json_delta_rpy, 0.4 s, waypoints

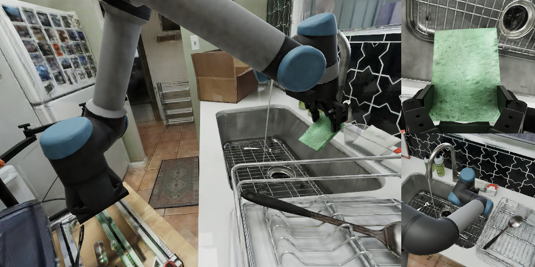R 583 -429 112, 31 -12 -94, 54 84 7, 66. Camera -40 -552 378, 60 68 -43, 70 -70 -12

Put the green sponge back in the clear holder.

{"arm": {"position": {"x": 40.9, "y": -84.7, "z": 73.4}, "rotation": {"roll": -4.9, "pitch": -18.4, "yaw": -7.1}, "grip": 0.30}}
